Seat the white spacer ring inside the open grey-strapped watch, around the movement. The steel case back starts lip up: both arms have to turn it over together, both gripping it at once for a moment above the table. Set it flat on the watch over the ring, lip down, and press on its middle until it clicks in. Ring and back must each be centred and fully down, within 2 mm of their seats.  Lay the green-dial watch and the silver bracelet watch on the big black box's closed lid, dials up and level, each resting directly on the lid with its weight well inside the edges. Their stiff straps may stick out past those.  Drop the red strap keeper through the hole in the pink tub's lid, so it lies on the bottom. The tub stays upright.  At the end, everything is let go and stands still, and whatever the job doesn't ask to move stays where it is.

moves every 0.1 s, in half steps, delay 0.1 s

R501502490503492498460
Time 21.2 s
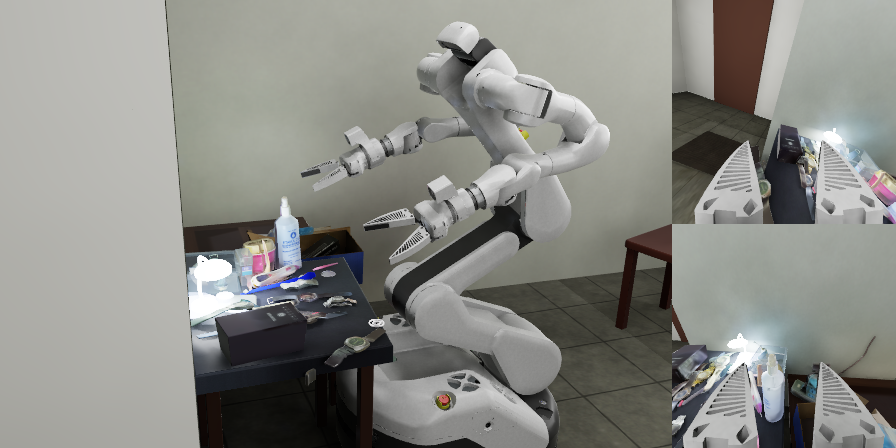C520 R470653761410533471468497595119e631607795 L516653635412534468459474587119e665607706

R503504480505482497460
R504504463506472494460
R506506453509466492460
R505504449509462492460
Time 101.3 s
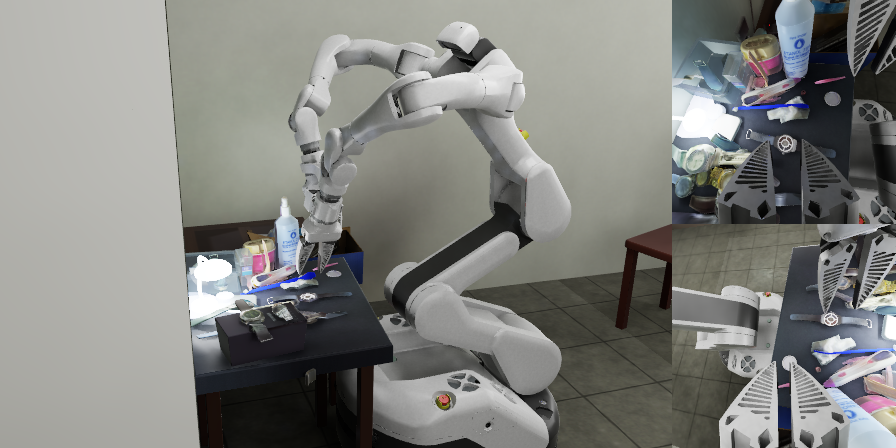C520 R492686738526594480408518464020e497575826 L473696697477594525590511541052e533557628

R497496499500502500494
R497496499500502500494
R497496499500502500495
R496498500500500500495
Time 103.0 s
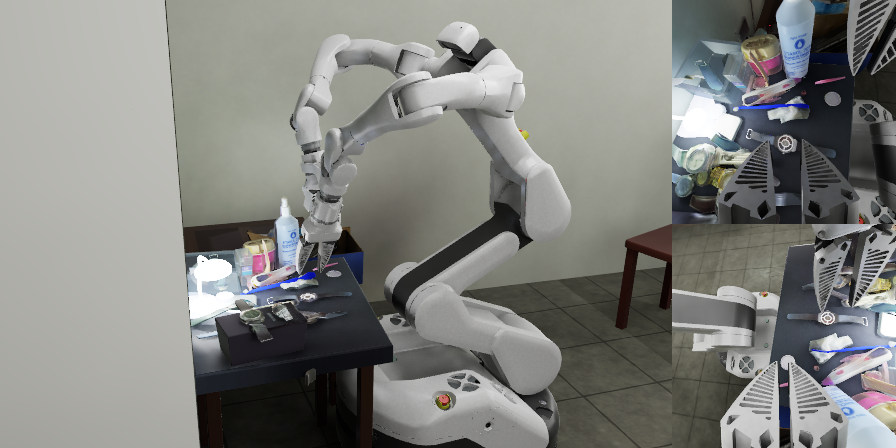C520 R491687738523595480406516469026e496575825 L473696697477594525590511541052e533557628

R507544508518526511512
R511550512519526510506
R512550514518528508500
R510552513519528510500
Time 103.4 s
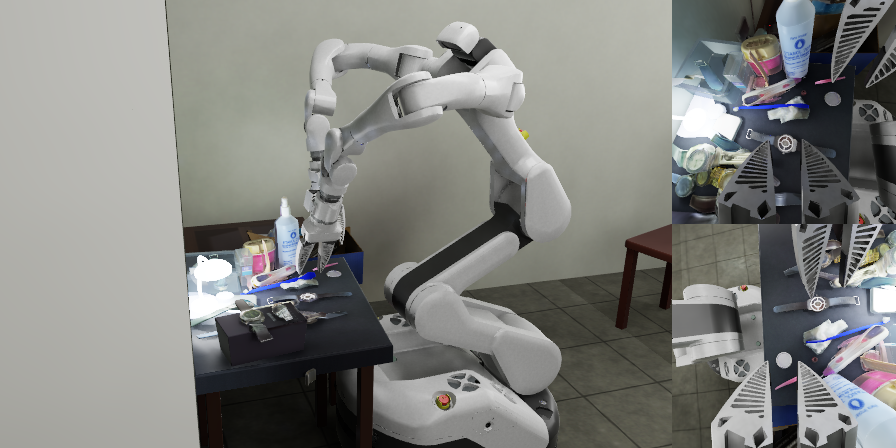C520 R491694738511598486401510490046e491579819 L473696697477594525590511541052e533557628

R510554513519528510500
R509554508516520507500
R506550503510512506500e484512463
R506542499506510503500e486504471
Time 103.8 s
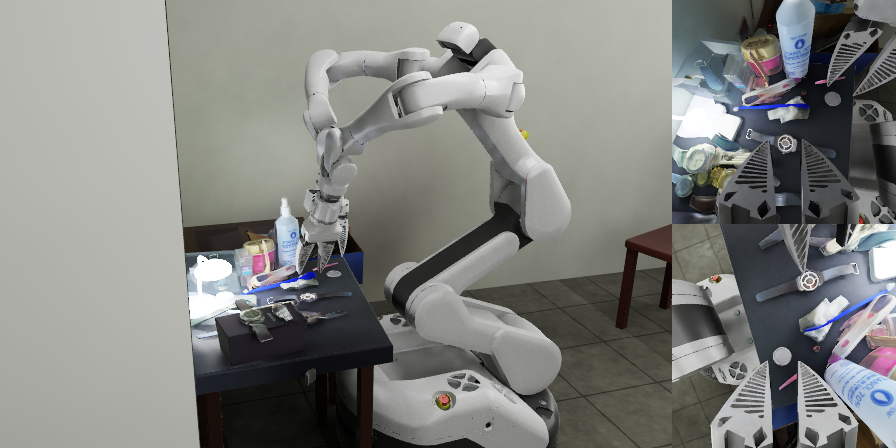C520 R492704740503600497400503508047e487585810 L473696697477594525590511541052e533557628

R498526492503510505500
R496522493502508503500
R505522497
R504520500
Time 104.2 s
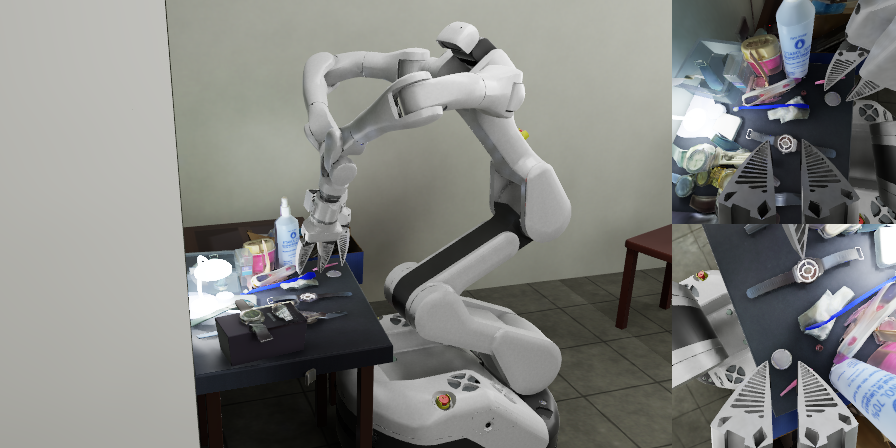C520 R491709740500600500401500513047e485586806 L473696697477594525590511541052e533557628

R504518500
R503516498
R503516498
R502518499
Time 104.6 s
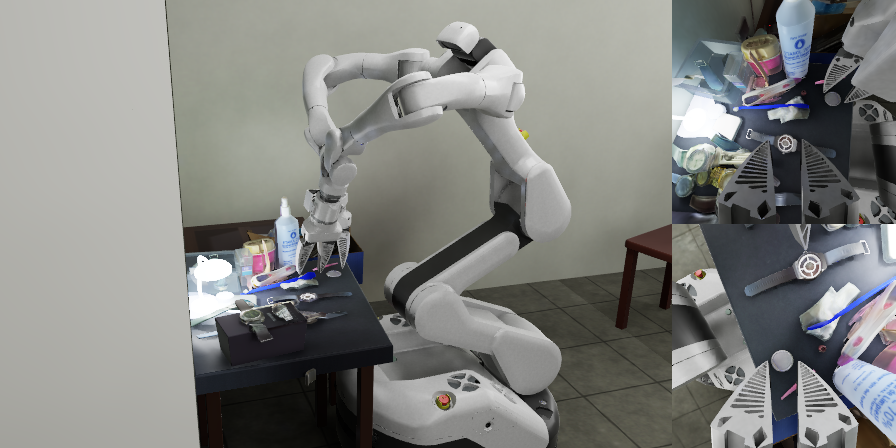C520 R491712740500600500401500514047e485588806 L473696697477594525590511541052e533557628

R502514499e497496495
R503508498e497494495
R495500491
R494500494
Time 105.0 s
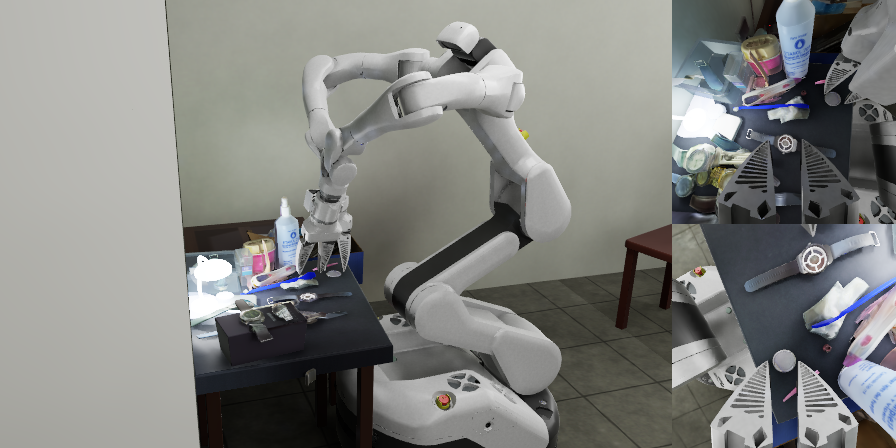C520 R493714740501600500401501514047e485588805 L473696697477594525590511541052e533557628

R494500494
R494500494
R497500495
hold
hold
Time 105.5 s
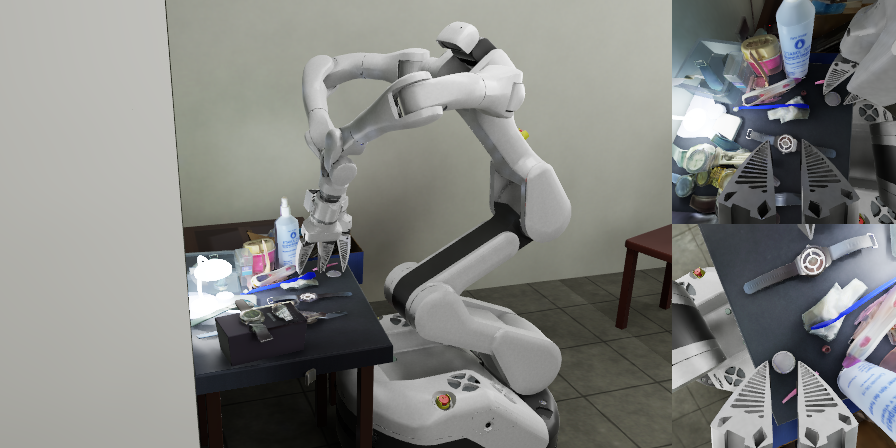C520 R492714740501600500401501514047e485588805 L473696697477594525590511541052e533557628

hold
R499504498
R498506497
R501510497
R504512500501500502500
R507512501
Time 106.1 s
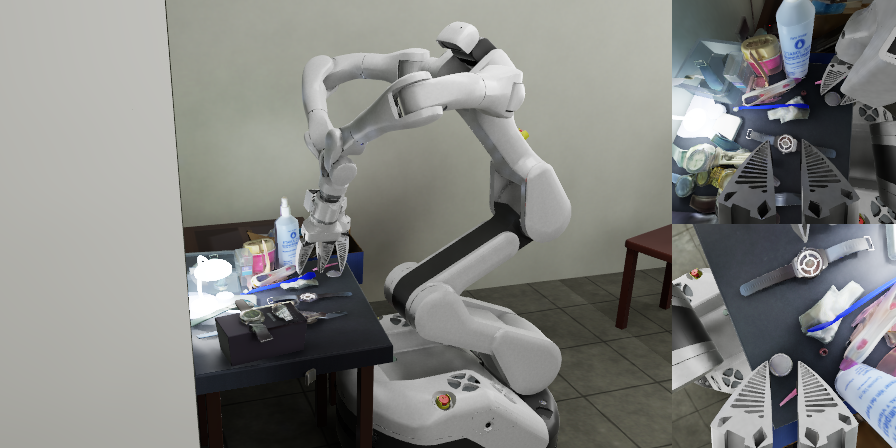C520 R490715739499600500401500514047e484588804 L473696697477594525590511541052e533557628

R511512503
R512510505
R510508506
R507506505
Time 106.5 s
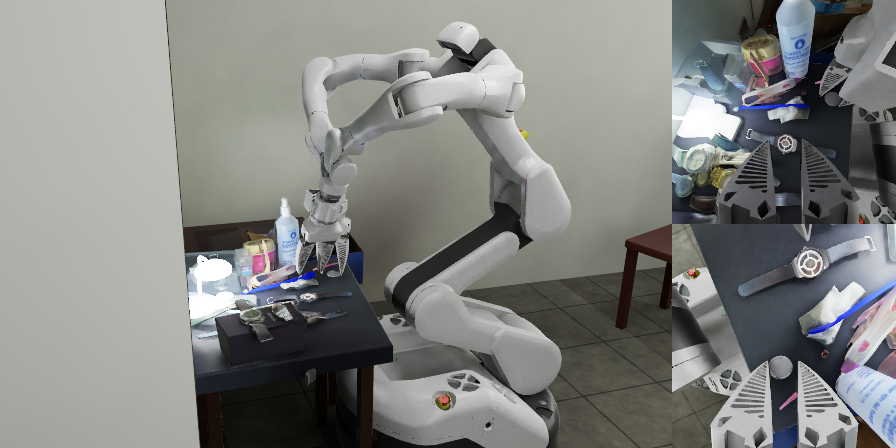C520 R491716738499600500401499514047e484589804 L473696697477594525590511541052e533557628

R507506505
R507506505
R505504504
hold
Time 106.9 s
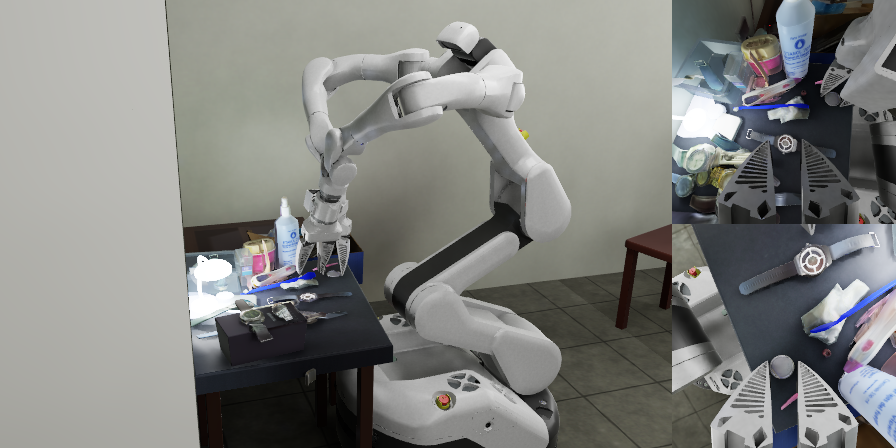C520 R491717739499600500401499514047e484589804 L473696697477594525590511541052e533557628

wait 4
R500500500500500500495
R500500500500500500495
R500500500499500498494
R500500500499500498494
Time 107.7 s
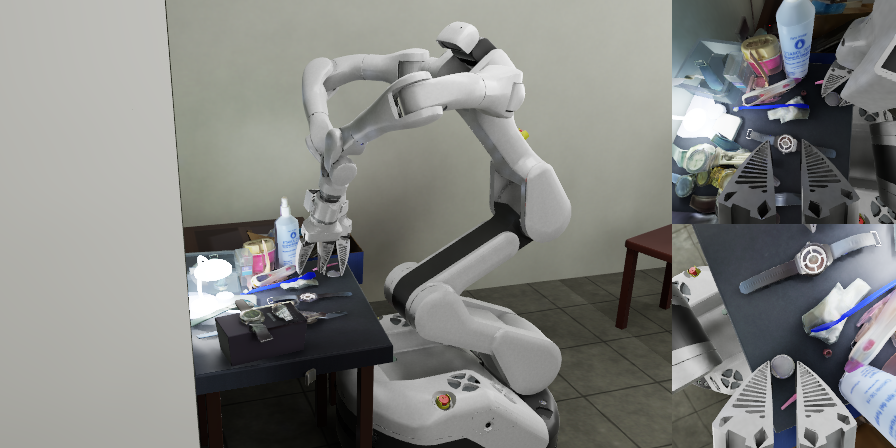C520 R492717739500600500401500514042e485589804 L473696697477594525590511541052e533557628

R500500500500502500494
R500500500500500500494
R502500499500500500495
R502500499500500500495
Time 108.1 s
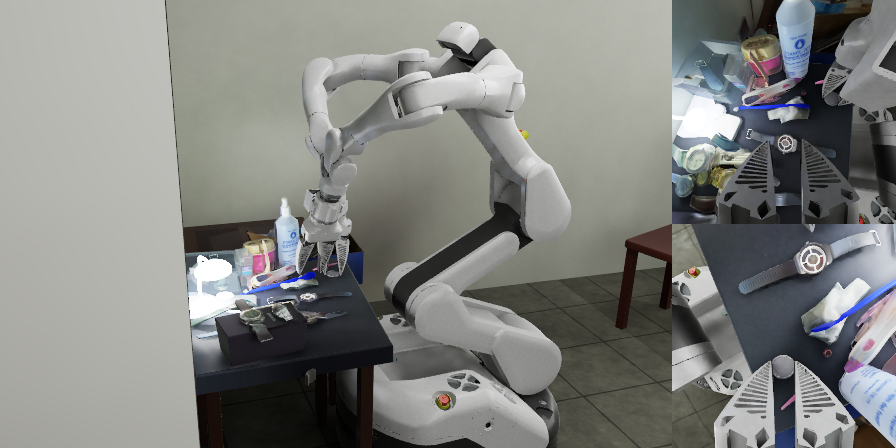C520 R491717739500600500401500514036e485589804 L473696697477594525590511541052e533557628

R502500499500500500507
R502500499
hold
hold
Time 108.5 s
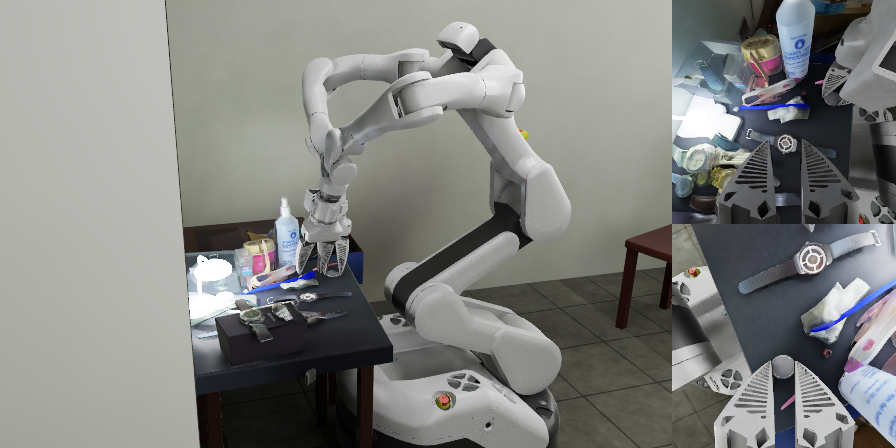C520 R491717739500600500401500514036e485589804 L473696697477594525590511541052e533557628

R503498501
hold
R500496500
R500496500
R500494500
R497490499
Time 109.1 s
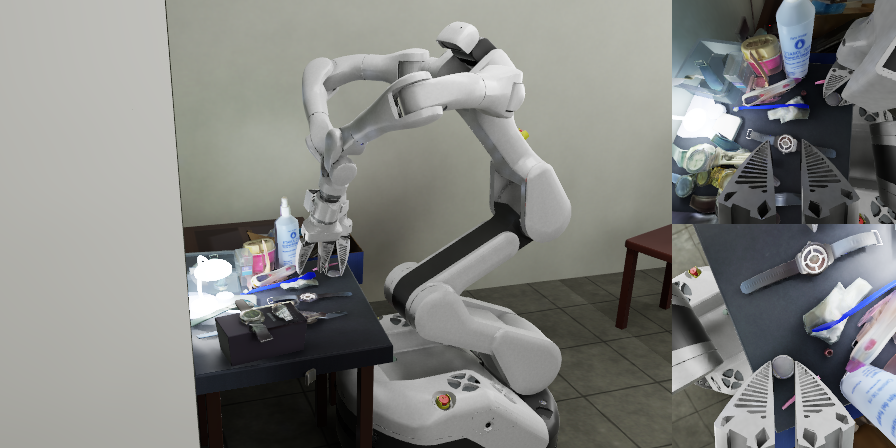C520 R492717739500600500401500514036e485589804 L473696697477594525590511541052e533557628

R496486500
R493484499
R492488502
R492492502
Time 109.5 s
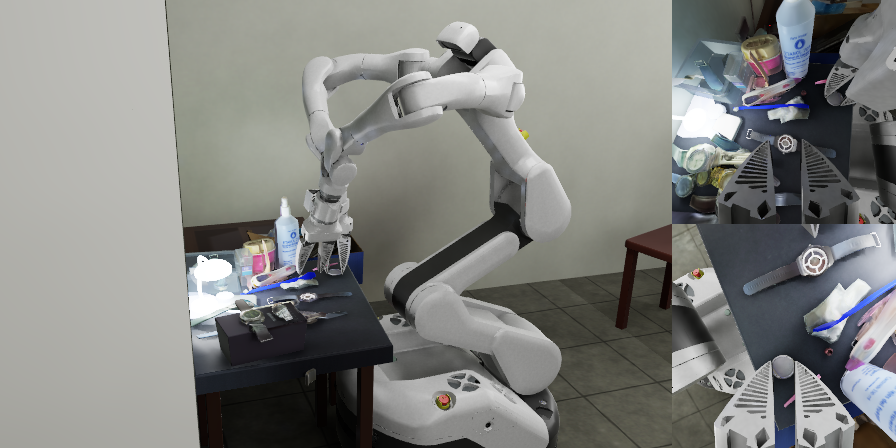C520 R493716739500600500401501514036e485589804 L473696697477594525590511541052e533557628

R494494501
R493494499
R493494499
R496496500
hold
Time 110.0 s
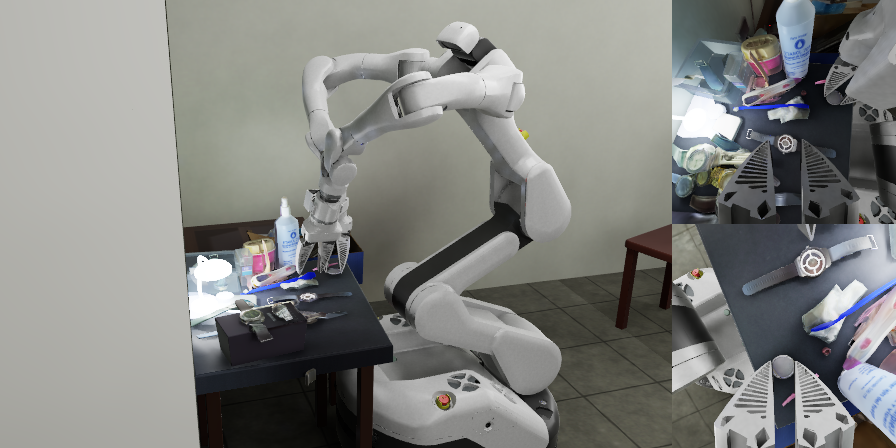C520 R492715739500600500401500514036e485588804 L473696697477594525590511541052e533556628

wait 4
R500486500 L502490496505502504500
R500474500 L505478493509506508500
R501446497492502493500 L512466489515508514500
R502422496482506489500 L511454487520508519500
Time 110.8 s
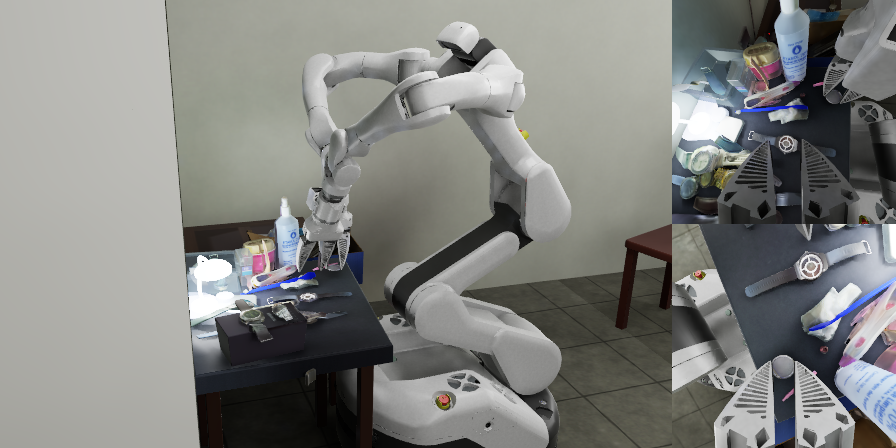C520 R493711739502600499401502514036e485586806 L474693696473591530591514539052e538556623

R496418498480506489500 L512456489521508516500
R497424499480506489500 L508464491517506513500
R497428499482508489500 L508468491514504513500
R497452499489506493500 L506478494509504508500
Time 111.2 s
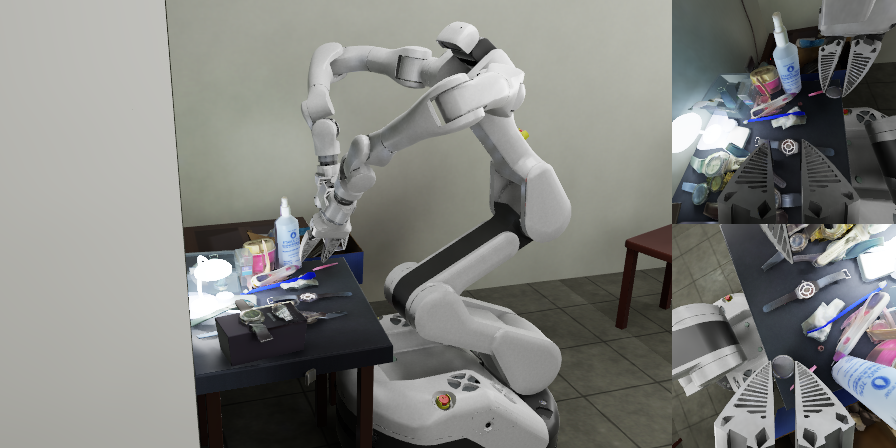C520 R494695738511598485402513517036e492580820 L476686694465583543591520535052e551556612

R495452496484504493500 L507478496512504509500
R501438490479506487500 L512472498514508513500
R500444491481508488500 L511474496513506511500
R496450484477508488500 L511470496517506513500e567530469
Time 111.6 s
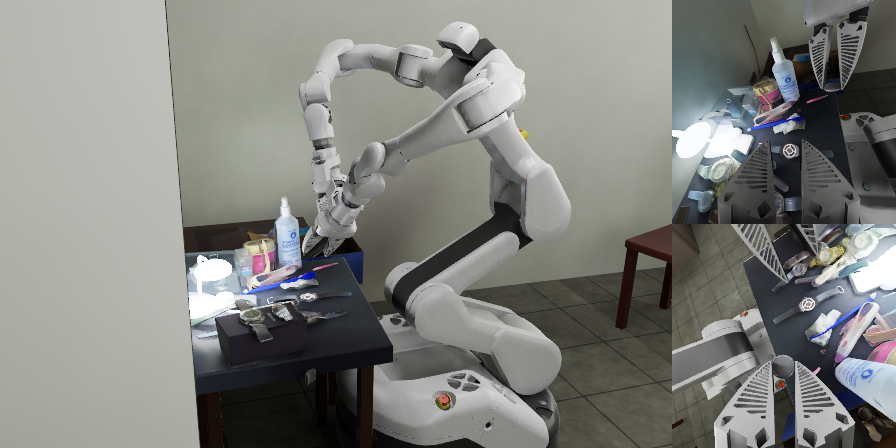C520 R495683736518594473405524518036e500579829 L477680693461577551591524533052e561558606

R500446475471508482500 L519466496520510519500e576538468
R496448465468510479500 L526468497522508518500
R491456464467512482500 L521468497522508518500
R494464465468512479500 L520470495523510519500
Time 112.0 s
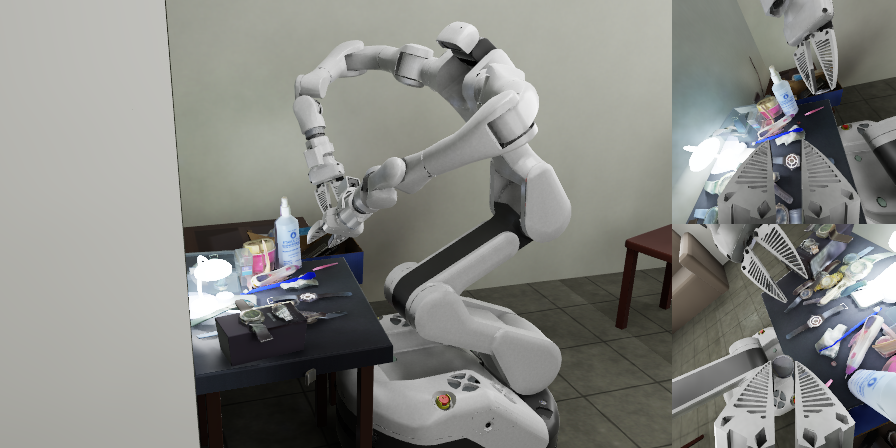C520 R496672731528584454410540517036e508581835 L481672693456563564590533530052e574564601

R498470464469510478500 L523472496523510519500
R498476464469510478500 L524476498522510518500
R501478465469510478500 L527478499522510518500
R501480465469510478500 L525476500522510518500
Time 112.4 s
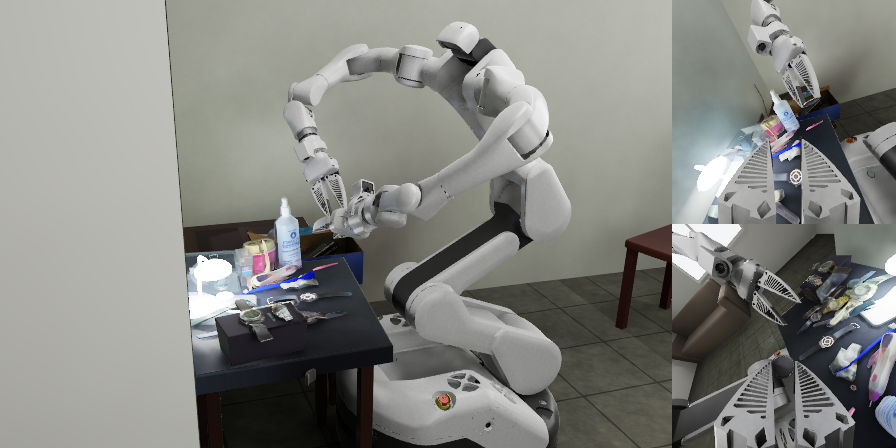C520 R496664722536566434418556512036e513584838 L485665694453545576586541529052e579570599

R503480464468510477500 L525476500522510518500
R503480464468508477500 L526476501520510519500
R504480463469508478500 L527478503520512519500e459530509
R504482463469508478500 L528478505520512519500e454536512
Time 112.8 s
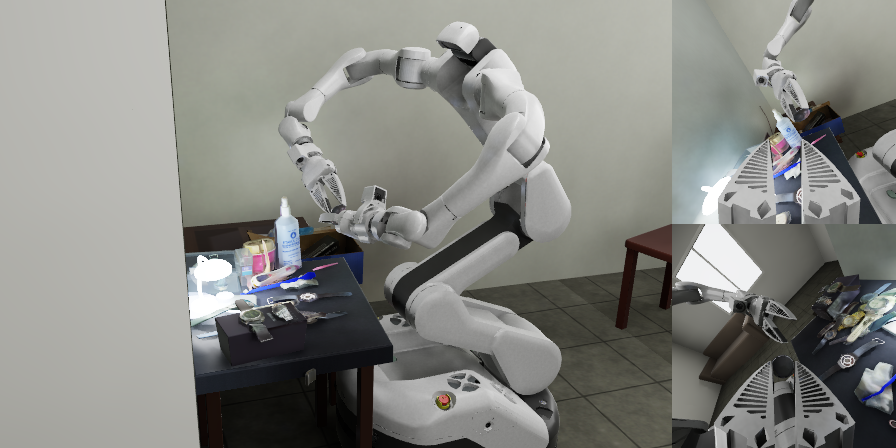C520 R495658714539543419428570502036e513587838 L489658693454526585582549530052e576577600

R505482465468508477500 L529476506520514519500
R505484465469508478500 L528476505522512518500
R505484465471508477500 L529482506521512516500
R507490473476506482500 L528490505516510512500
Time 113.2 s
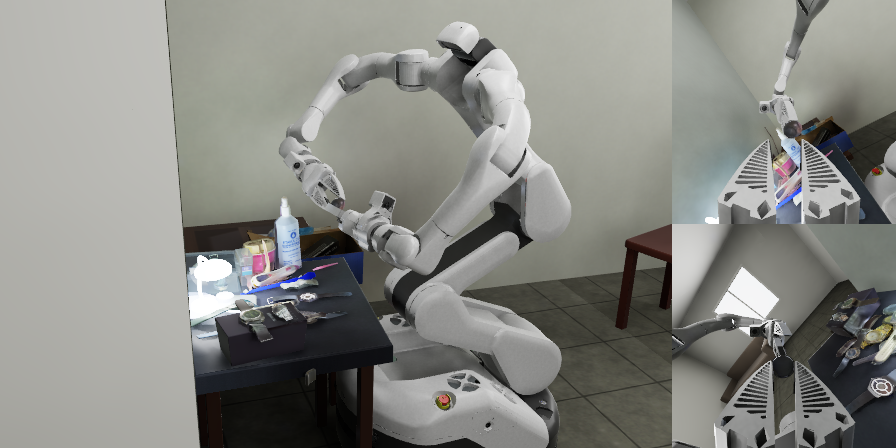C520 R495651706538517409440579489036e510591835 L493650694459506591576557531052e568585603

R510496481482504485500 L524494505514508508500
R508502491491502492500 L514500504507504505500
R506508499 L508508502e505516501
R504506502 L503506501
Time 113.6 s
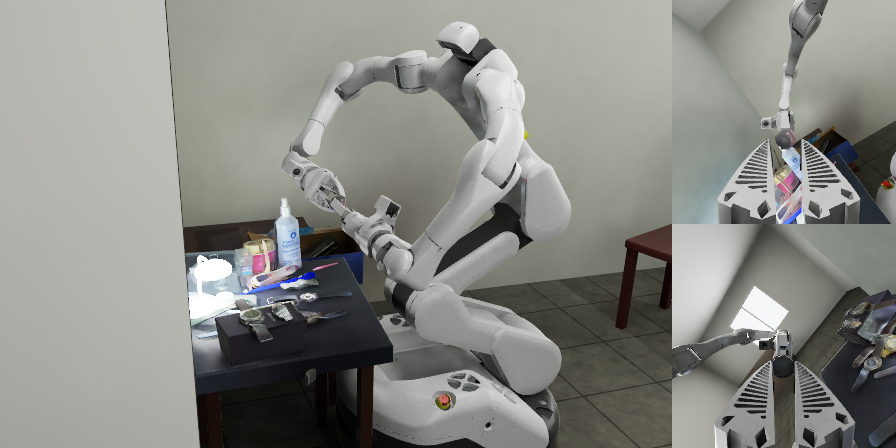C520 R495649702537504407446582482036e508595833 L496648695463496593573560532052e565591605

R504506502 L503506498
R504506502 L499504498
R504504502
R503504501
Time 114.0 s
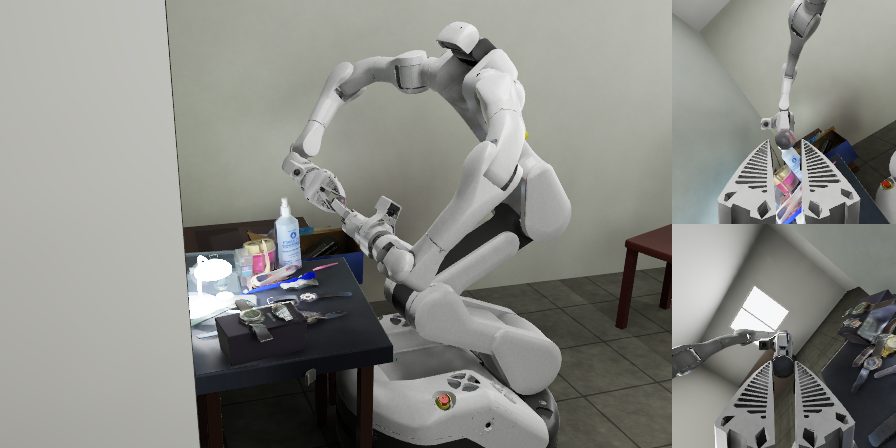C520 R495649702537503407446582482036e508595833 L497648695463496593574560532052e566592605

hold
hold
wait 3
L498502513
L494502522
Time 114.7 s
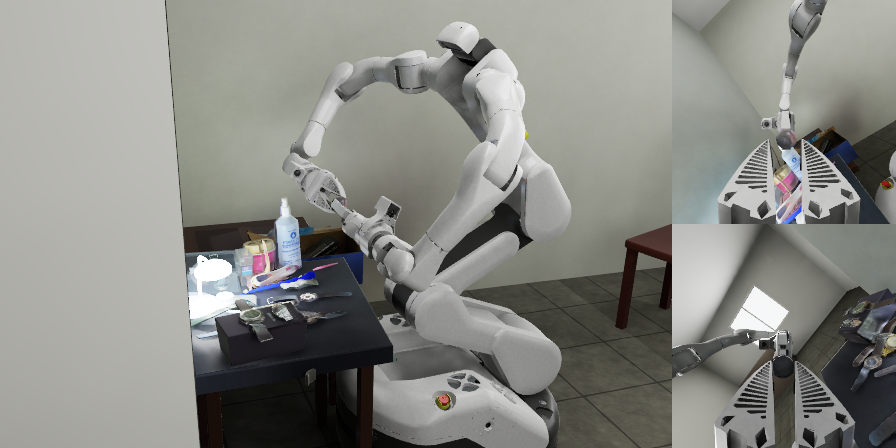C520 R496649702537503407446582482036e508595833 L496649695463497593574560532052e565592605

L494500526
L498498517
L499498514
L497498515
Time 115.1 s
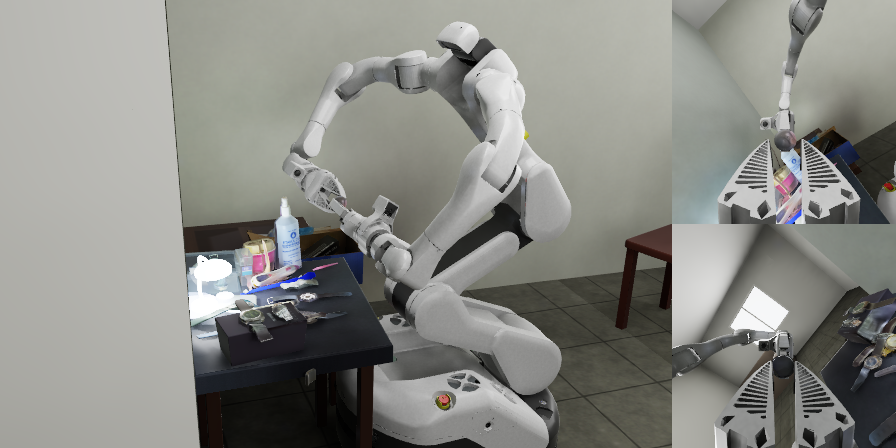C520 R496649702537503407446582482036e508595833 L495649698462497593574559532052e565593605

L497498515
L496498514
L496498514e509508500
L496496514e511508499
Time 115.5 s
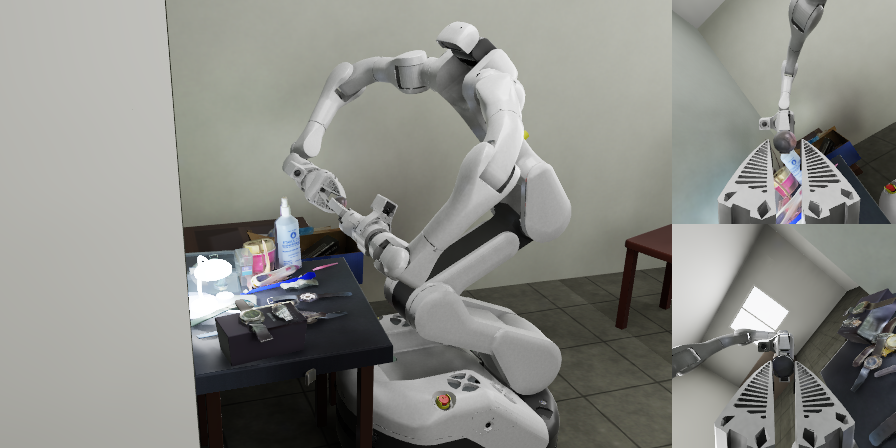C520 R496649702537503407446582482036e508595833 L494649700463497593574560532052e565593606

L501504511
L501500506
L499496503
L499496503
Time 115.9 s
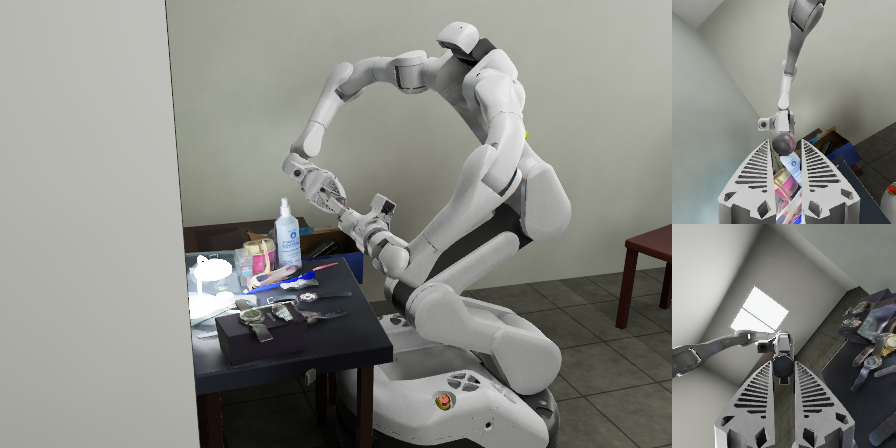C520 R496649702537503407446582482036e508595833 L494650702463497593574559532052e566594605

L499496503
L499496503
hold
hold
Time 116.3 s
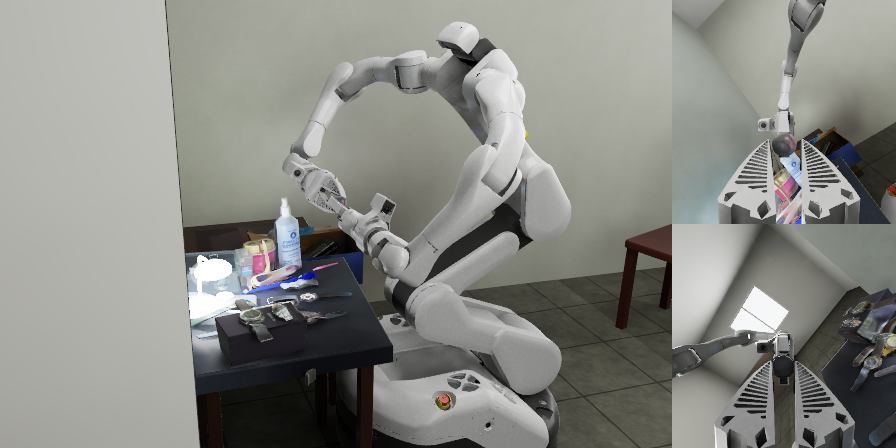C520 R496649702537503407446582482036e508595833 L494649702463497593574559532052e566594605

hold
L499498498500500500495
L499498498500500500495
L499498498500500500494
L500500500502500499494
L500500500501500497494
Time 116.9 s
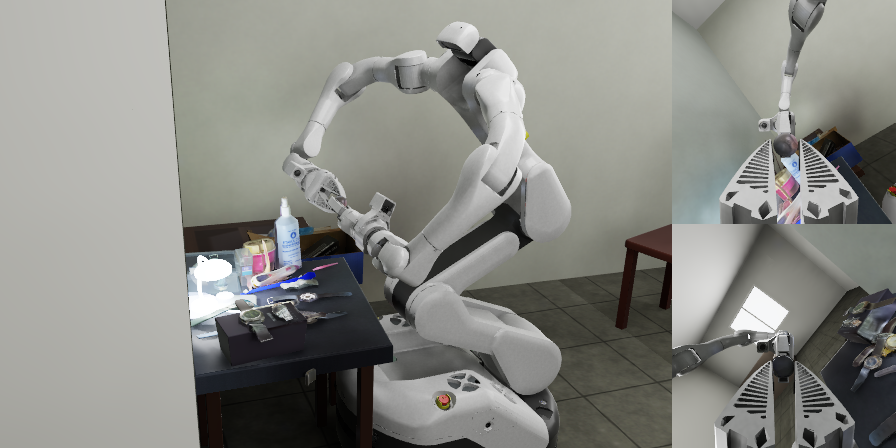C520 R496649702537503407446582482036e508595833 L494649702463497593574560532045e566594605

L500500500500500500494
L500498500500500500494
L500500500500500500494
L500500500500500500495
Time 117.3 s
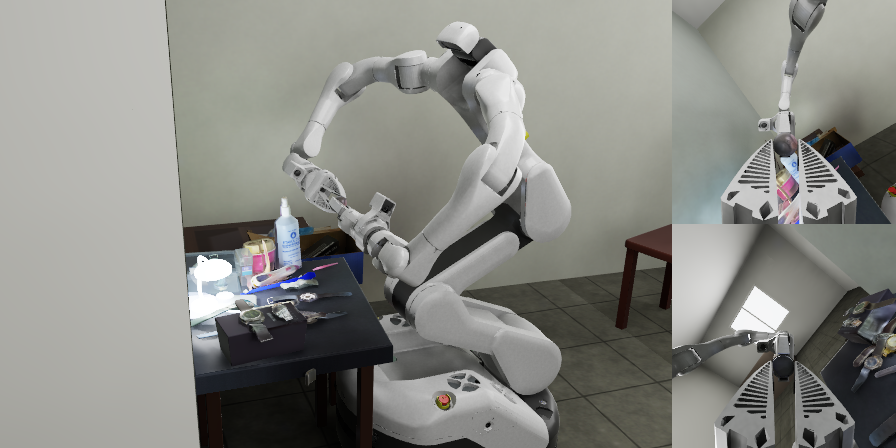C520 R496649702537503407446582482036e508595833 L494649702463497593574559532041e566594605

L500500500500500500507
hold
hold
hold
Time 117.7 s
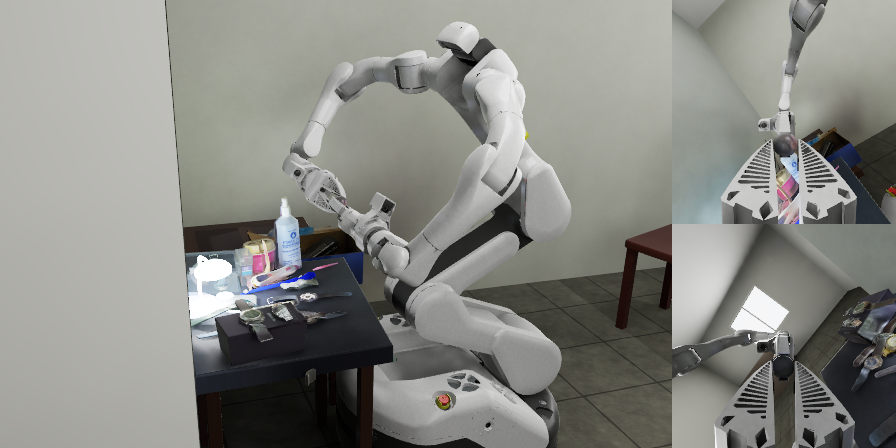C520 R496649702537503407446582482036e508595833 L494649702463497593574559532041e566594605

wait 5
R500500500500500500518
R500500500500500500518
R500500500500500500510
hold
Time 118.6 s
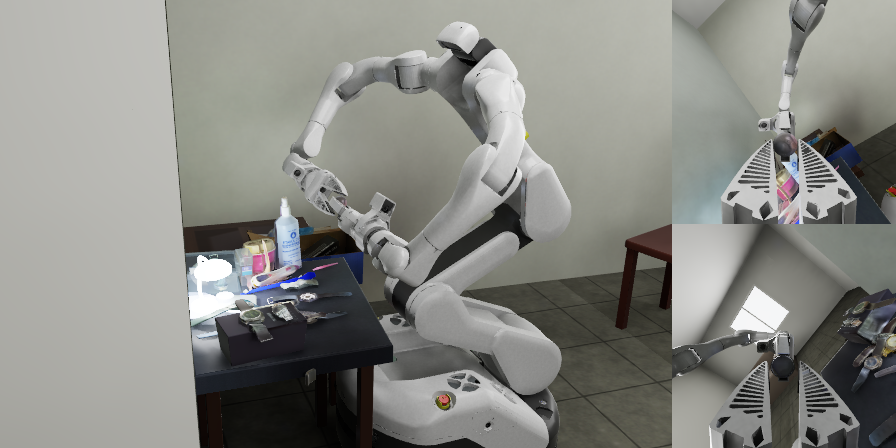C520 R496649702537503407446582482052e508595833 L494649702463497593574559532041e566593605

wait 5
R495498512 L499510489494500497500
R491498524 L499518478487500494500
R488502539506498503500 L485528478473498490500
R487502549511496507500 L473538485465498488500
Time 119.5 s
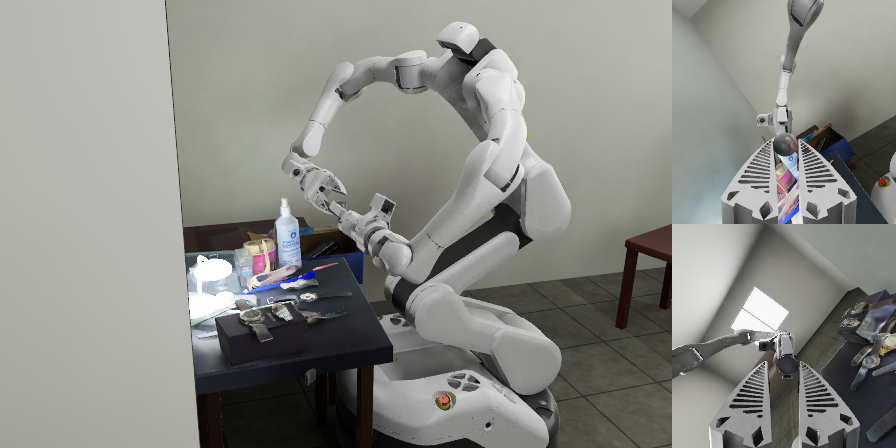C520 R495650705537504407446582482052e509594834 L494653700463505593577558527041e567590604

R485496543511496512500 L466534485464498489500
R489498536514496513500 L467536487463498487500
R493496532514494513500 L467536487463498484500
R489494529512494514500 L469536486464498486500
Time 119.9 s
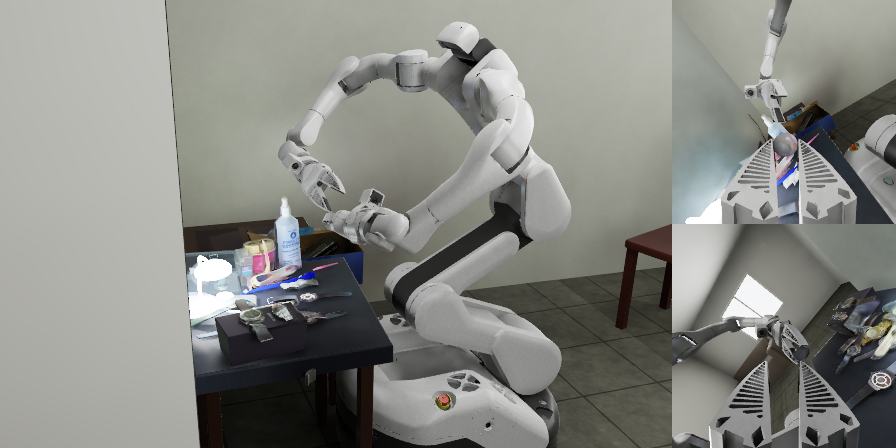C520 R494651714539515409441580488052e513591837 L489662698464533588583555513041e570578601

R488494528512496514500 L471538486463498487500e503462498
R491496528514496513500 L472540488462498485500e492466502
R491496528514494513500 L473542490463498484500
R489494529515494514500 L474540492463498484500
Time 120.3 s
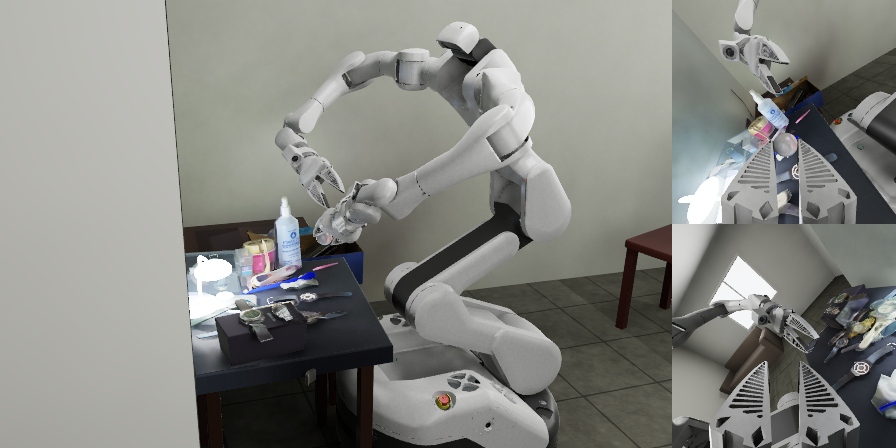C520 R493652720541528413435576494052e515588839 L483672695468559575588547500041e569570602

R491494528515494514500 L474540492463500484500
R480484525512494516500 L475540493463500484500
R476480523511494519500 L475542493463500484500
R480484525513494518500 L478542494463500484500
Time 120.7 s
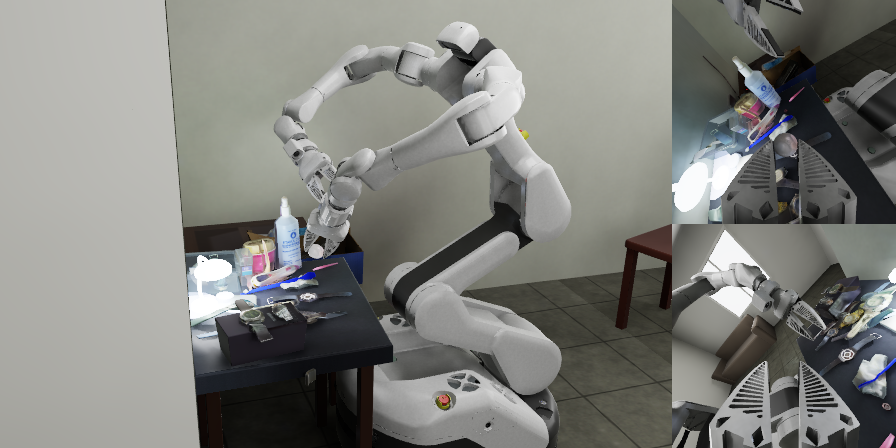C520 R494655727543540419431572499052e517584840 L478681693476579556593535491041e558563607

R473478522511494519500 L479546491462500485500e417486556
R479484524512494516500 L479548491462500485500e416494566
R483488523512494516500 L488556495462500482500
R486488524513494515500 L487558498462500482500
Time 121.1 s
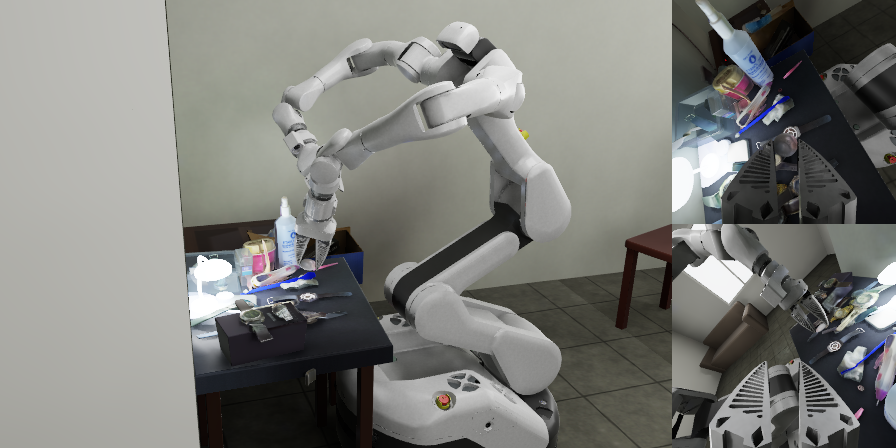C520 R492655734542552426424565503052e518579841 L473690690484593532596522484041e541560619

R483486519511496515500 L492556502469500486500
R486490515507496512500 L499548507477500488500
R485488511506496510500 L504540507481500490500
R494492510506498506500 L503534505484500493500
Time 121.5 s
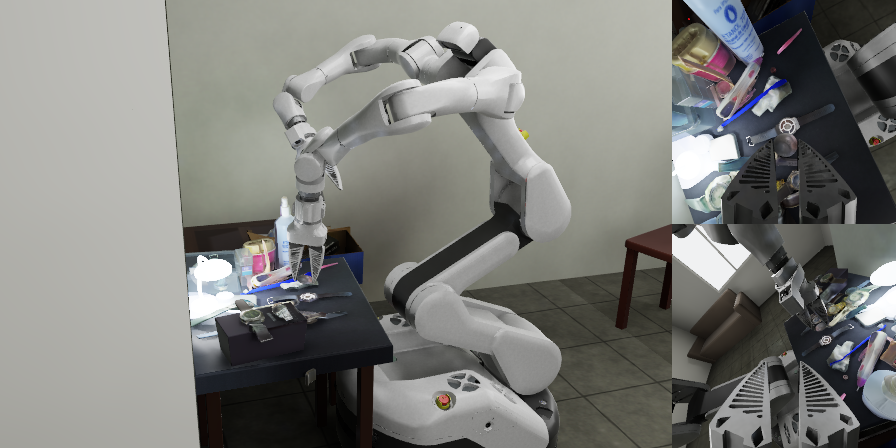C520 R491654738540560431419559505052e520577841 L471701690493599512598509481041e528562635

R498496508 L505522504490500494500
R493492504503498505500 L505518501493500495500
R496496505 L506518499493498495500e490518519
R499498505502498503500 L506518499494498497500e491520517
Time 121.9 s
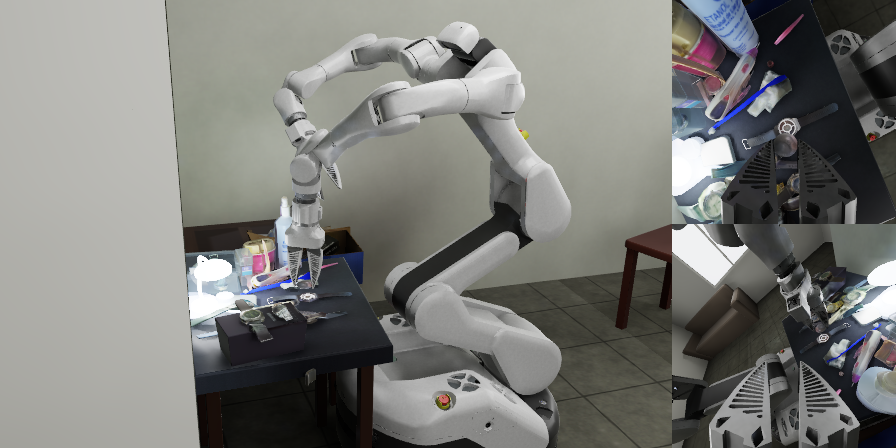C520 R490654739539563433418557506052e520576841 L471705691496600505598505481041e523564643

R499500505 L504516500495500496500
R497494502502498503500 L502514499495500496500
R498496504 L503514501495500499500
R499498505 L504514500495500499500
